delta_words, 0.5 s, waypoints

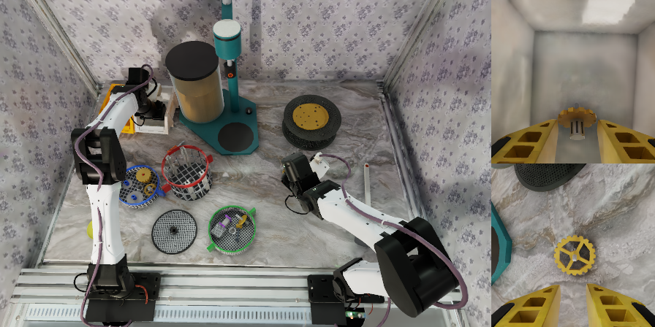R 136 807 393, -3 78 63, 70 47 -54, 19. L -343 848 673, 1 91 42, 100 1 -5, 29. Camera 877, -1 88 48, 100 2 0

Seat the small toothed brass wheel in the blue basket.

R right 0 tipaway 0 open 1 L left 1 up 2 near 5 tipnear 1 close 29
